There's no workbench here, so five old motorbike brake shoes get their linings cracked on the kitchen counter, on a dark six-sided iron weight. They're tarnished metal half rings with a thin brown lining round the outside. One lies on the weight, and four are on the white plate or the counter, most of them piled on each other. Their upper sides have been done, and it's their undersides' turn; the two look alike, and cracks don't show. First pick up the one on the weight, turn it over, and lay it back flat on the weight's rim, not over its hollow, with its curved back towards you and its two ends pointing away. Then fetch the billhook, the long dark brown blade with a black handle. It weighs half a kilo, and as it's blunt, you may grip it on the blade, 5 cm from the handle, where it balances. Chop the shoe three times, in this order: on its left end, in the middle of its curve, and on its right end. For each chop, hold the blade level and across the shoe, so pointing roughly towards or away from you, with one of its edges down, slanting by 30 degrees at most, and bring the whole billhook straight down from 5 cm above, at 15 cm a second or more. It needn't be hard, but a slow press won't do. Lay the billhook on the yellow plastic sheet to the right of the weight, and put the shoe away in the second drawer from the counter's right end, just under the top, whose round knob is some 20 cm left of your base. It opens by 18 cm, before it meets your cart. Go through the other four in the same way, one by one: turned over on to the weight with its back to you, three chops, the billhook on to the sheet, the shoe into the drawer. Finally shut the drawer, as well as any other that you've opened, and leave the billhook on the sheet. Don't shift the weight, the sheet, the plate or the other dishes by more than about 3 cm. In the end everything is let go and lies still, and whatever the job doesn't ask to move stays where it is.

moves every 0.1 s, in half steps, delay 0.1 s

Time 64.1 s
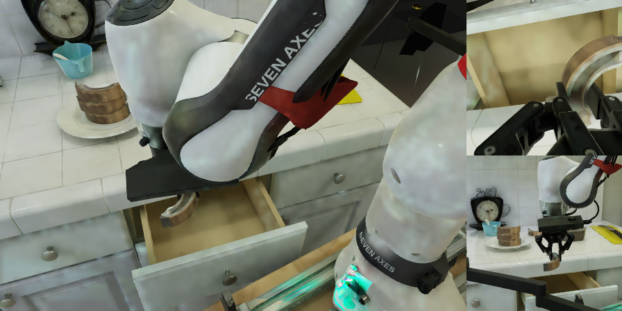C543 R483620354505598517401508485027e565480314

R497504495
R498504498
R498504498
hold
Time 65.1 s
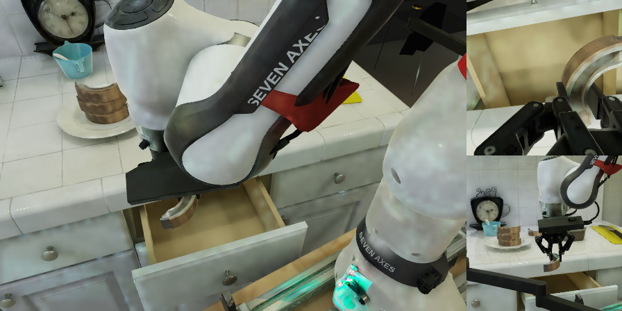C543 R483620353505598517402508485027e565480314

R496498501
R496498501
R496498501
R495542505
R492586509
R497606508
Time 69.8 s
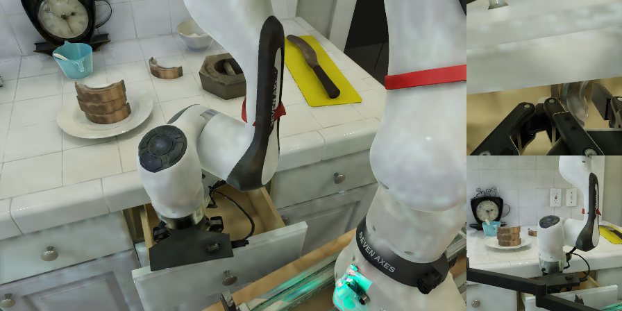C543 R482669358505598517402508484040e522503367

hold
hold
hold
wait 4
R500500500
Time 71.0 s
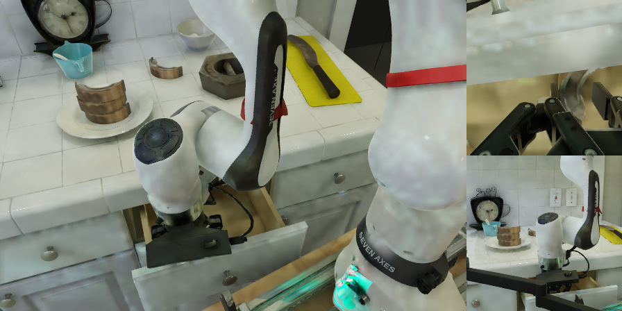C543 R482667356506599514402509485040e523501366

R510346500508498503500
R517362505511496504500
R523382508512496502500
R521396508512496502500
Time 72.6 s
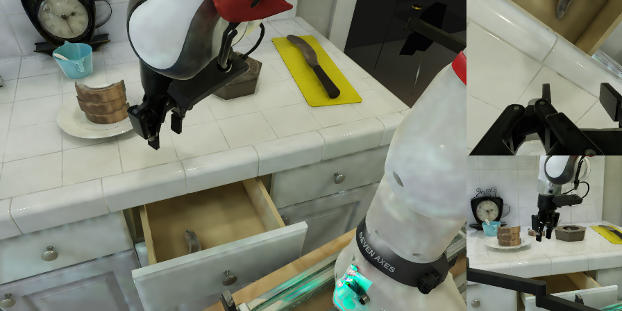C543 R470607377489599503445496416055e563479325

R420466575474414508500
R419468579473416514500
R418472585476420522500
R419476591478424531500
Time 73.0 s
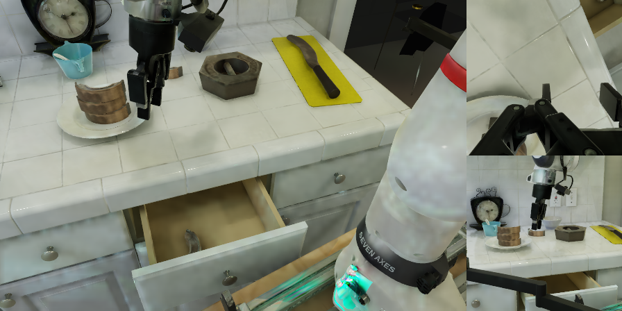C543 R462600388484598486486484402055e556479334

R421482600484430542500
R424484606487434549500
R430490609492440555500
R434494610497444560500
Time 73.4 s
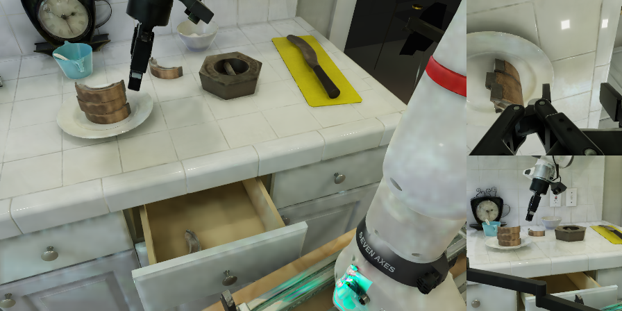C543 R453594402468591472525480405055e549482343

R436498611501448565500
R438500611504450568500
R450506578502464547500
R461512548499478526500
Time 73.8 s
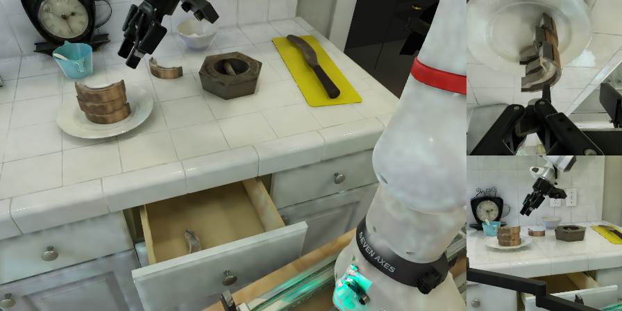C543 R446591417446576464551496414055e544485353

R471516517498486510500
R474512499496490501500
R479510494496492499500
R480510497494494497500
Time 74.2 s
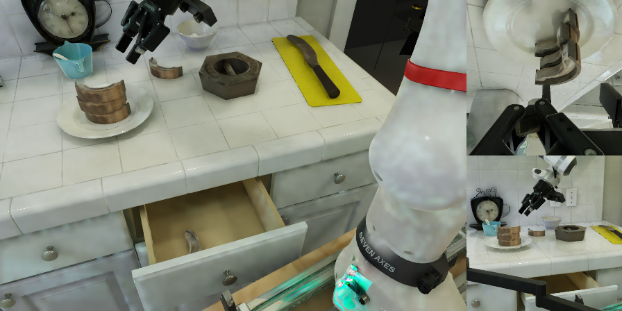C543 R444591422442572463555502417055e541488358

R486512500496496497500
R492514501
R498510502
R502504500
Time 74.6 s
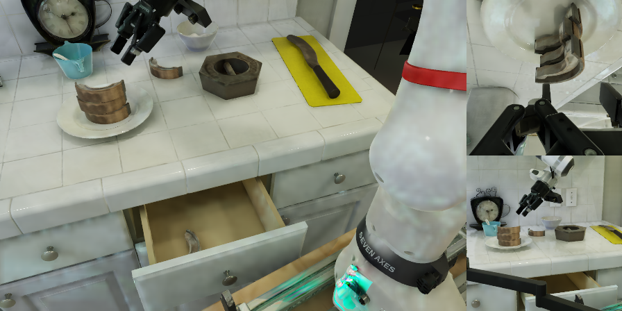C543 R442592421443571460558500418055e540489360

R504500501
R506496499
R506496499
R506498499
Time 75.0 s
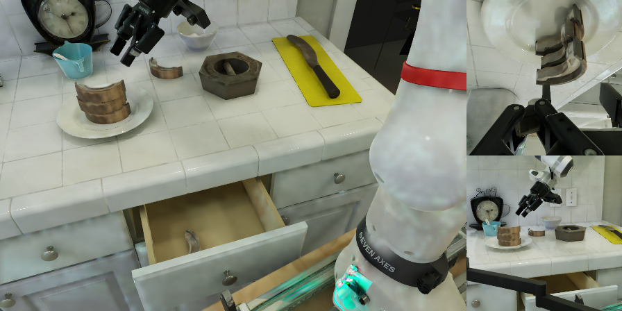C543 R441593422443571460558500418055e539490361

R505498497
R503498496
R503496496
R503496496
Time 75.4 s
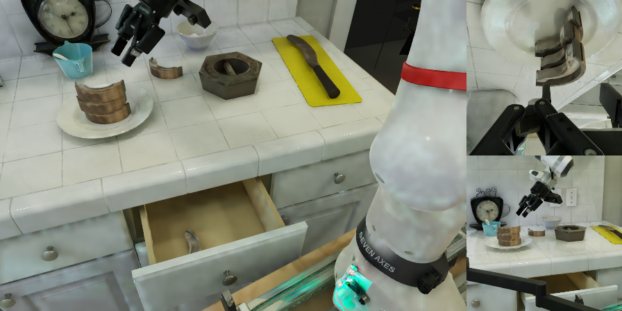C543 R442593422443572460558500418055e539490361

R502496498
R502496498
R502498498
R503500496
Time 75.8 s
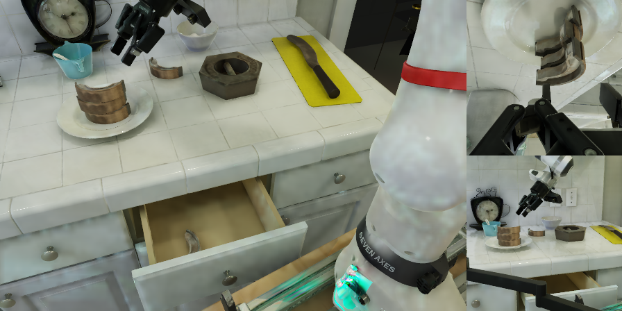C543 R442593422443572460558500418055e539490360

R503500496
R503502496
R503502496
R496512487490500512500
R490520478479502527500
R482528475471502539500
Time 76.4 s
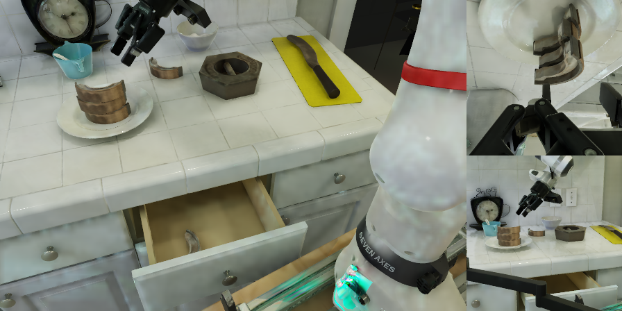C543 R441592420442570458558498418055e539490361

R479536480467504547500
R475542483467504549500
R470544485469504551500
R464548486474504546500
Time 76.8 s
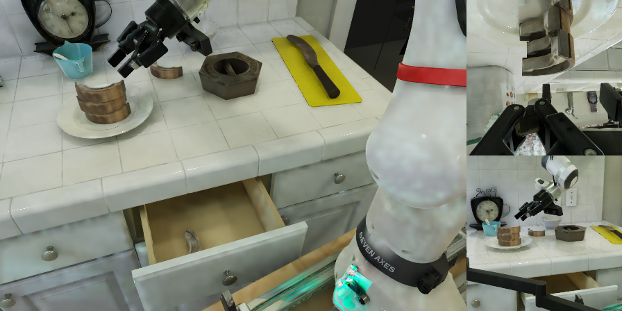C543 R440596415430550449557495418055e538493366

R461550489477504541500
R463552493487504530500
R464552500494504521500
R468534509500502514500
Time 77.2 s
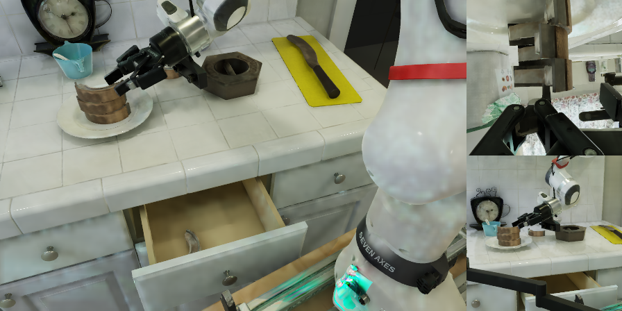C543 R438602410424533444557494418055e536499373

R476530510501502508500
R482528511501502506500
R483524513503502507500
R485516518503502507500
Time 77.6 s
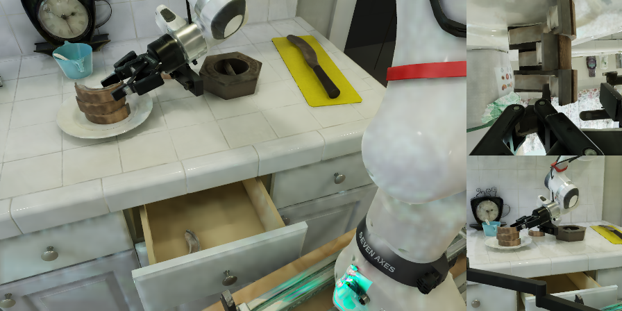C543 R436605409422529444557494418055e534501376

R484512520503504507500
R484510520503504507500
R489508516501504504500
R494506511
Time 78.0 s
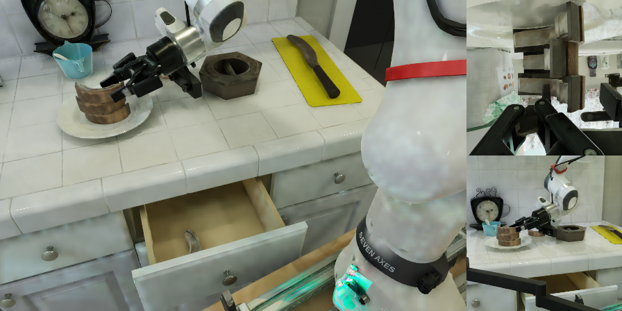C543 R434606411422528445557496418055e534503377

R497502506
hold
hold
hold
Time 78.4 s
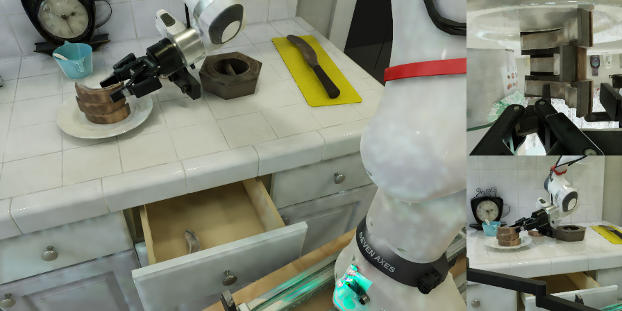C543 R434607412421527445556497417055e534504378

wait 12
R502498498500500500460
R503500496500500500460
R503500496500500500460
R503500496500500500460
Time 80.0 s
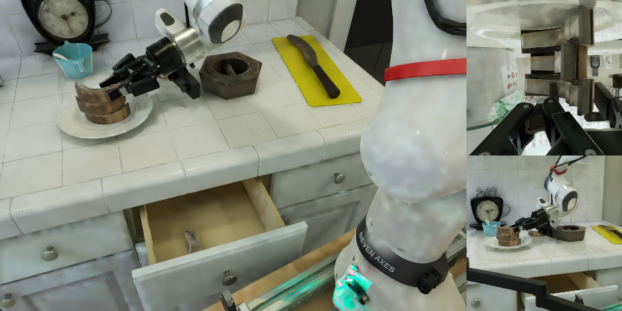C543 R433607412421527445556497417037e534504378

R502500498500500500468
R500500500500500500470
R500500500500500500470
R500500500500500500470
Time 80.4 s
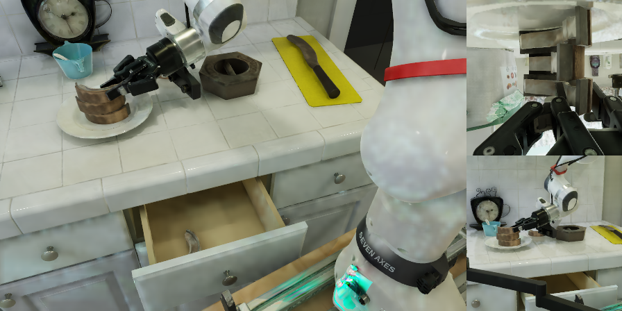C543 R434607412421527445556497417029e534503378

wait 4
R502466498502500498490
R506432499505500497490
R534410490519500475490
R565400479535500453490
R593404466546500437490
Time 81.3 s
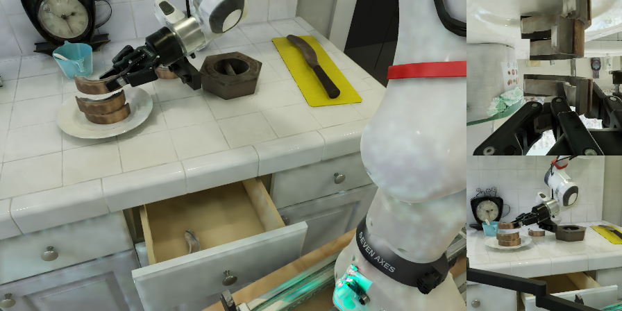C543 R435601412422533447556498417029e537498372

R607404456553500428490
R618414452556502427490
R622428455556504425490
R630448466550504424490
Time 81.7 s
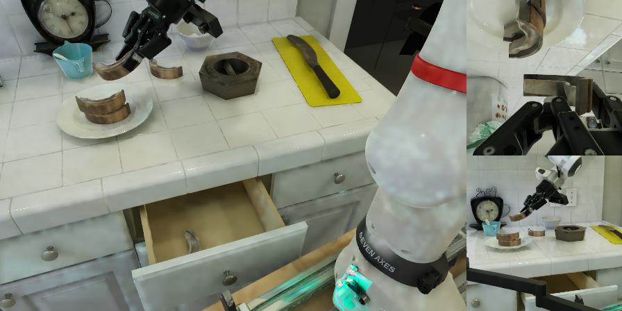C543 R447589409439567457556499417029e547484352

R632464477545504421490
R637482494537506417490
R637494506533508415490
R632508521528510411490
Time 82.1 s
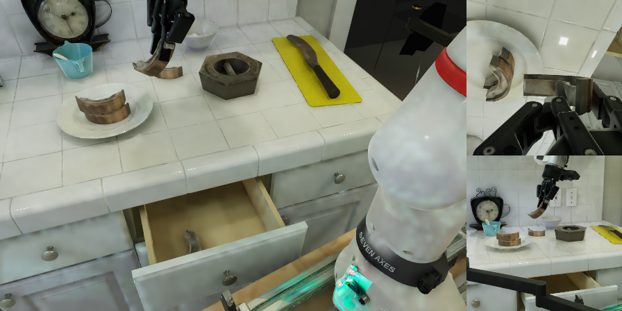C543 R470582404477595480555495417029e559479333

R628514537524512411490
R612520554522514410490
R595522572522514408490
R572528588522516408490
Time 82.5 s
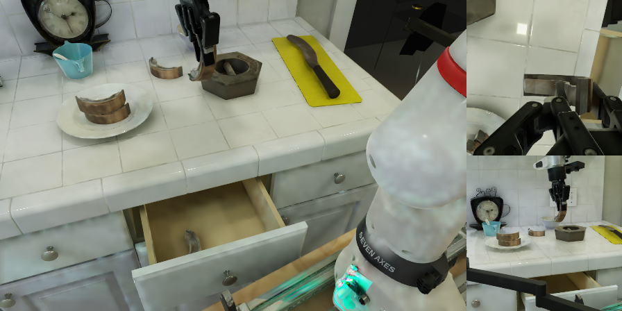C543 R491584405521597493547484413029e558479332

R554534597522520408490
R536536606524524411490
R521536611527528413490
R504534614531530414490
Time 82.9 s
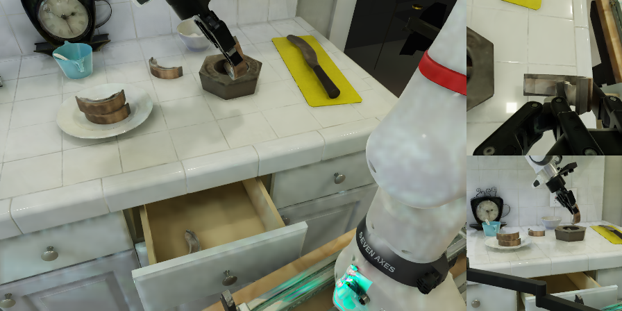C543 R504588415562579500530477407029e546483346

R494530617535532415490
R487534618539532416490
R485538617542534414490
R482546600535530427490
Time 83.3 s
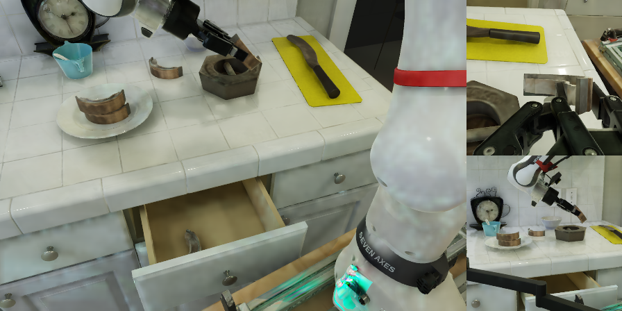C543 R508592428588547500509484402029e527498364

R479550582531524440490
R478552557521518459490
R479548541517512475490
R479544527513508484490
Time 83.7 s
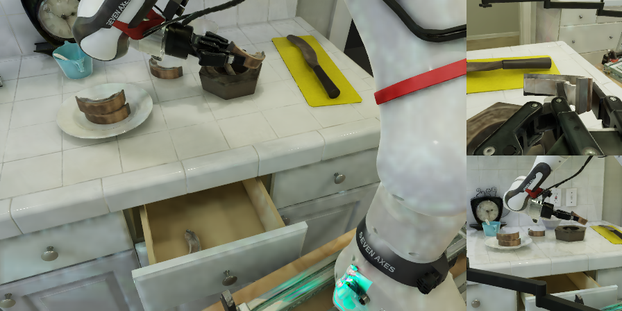C543 R509600437597522495496495400029e513519376

R482540519510506490490
R487526516510504492490
R490516512508504491490
R494506511507504493490
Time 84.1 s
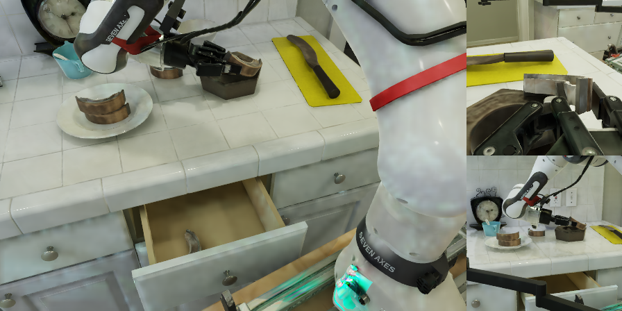C543 R507605439598520494495497400029e510526378

R494504511507502493490
R494504511505502493490
R494506511505502493490
R496506509505502493490
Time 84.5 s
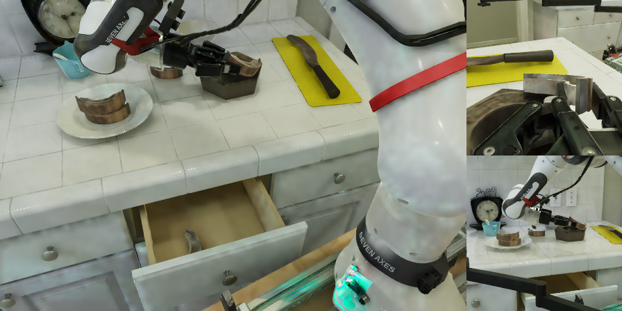C543 R507605439598519494494498400029e509527378

R496504509505502495490
R497502508
R497500506
R497498504
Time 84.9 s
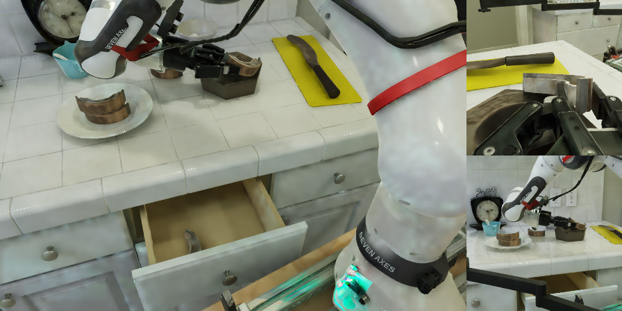C543 R507606440598516493493500400029e508530379

hold
hold
hold
R503498496
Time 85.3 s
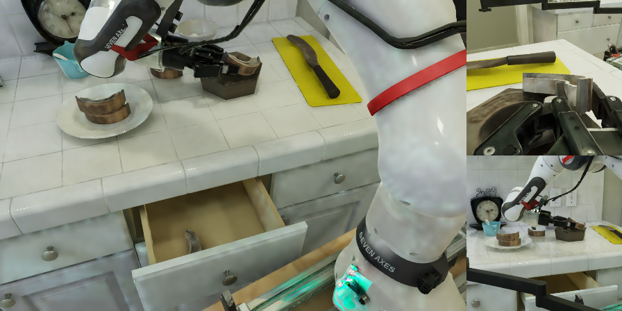C543 R506606441598517493493501400029e508531379

R503498496
R503498496
R503498496
R503498496
R503498496
R503498496
R503498496
R503498496
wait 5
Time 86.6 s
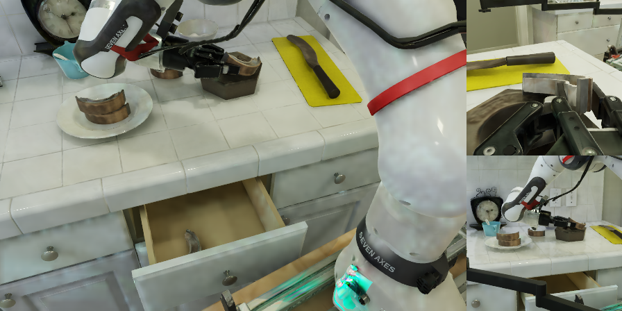C543 R506606440598516493493500400029e508531379

hold
hold
R500504502
R500504502
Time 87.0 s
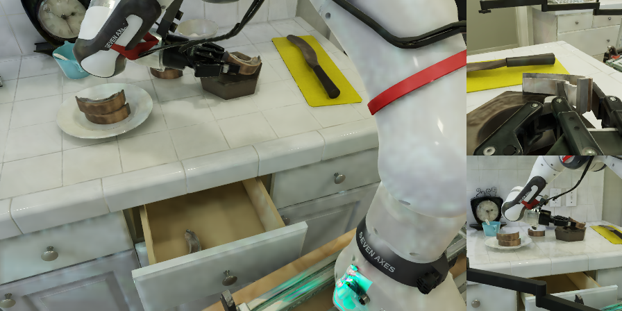C543 R506605440598516493493501400029e508530379

R500504502
R498506502500500502514
R498506502500500502508
R500506502500500502508
R500508500
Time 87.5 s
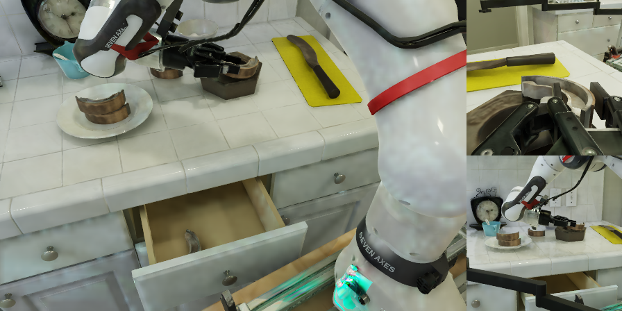C543 R506605440598517493493501400036e508530379

R500506500500500502509
R500504500500500500509
R486474502500500500506
R471446501
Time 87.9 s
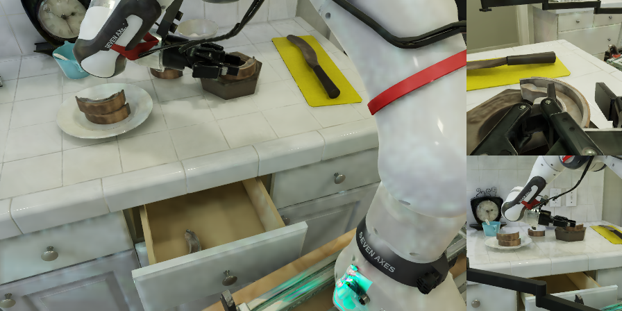C543 R506606440598517494493500400046e508530379

R519432518506518509540
R573426533513538519540
R625440549521556530539
R660454561526568537530
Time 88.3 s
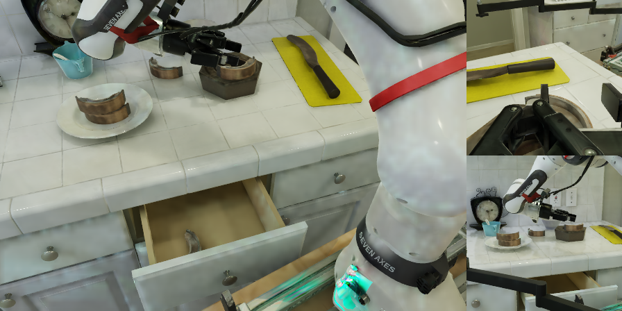C543 R507599442597520490490502401058e510527379

R658496569535568545521
R644530568542564548512
R615558563548560549500
R593570557553558546500
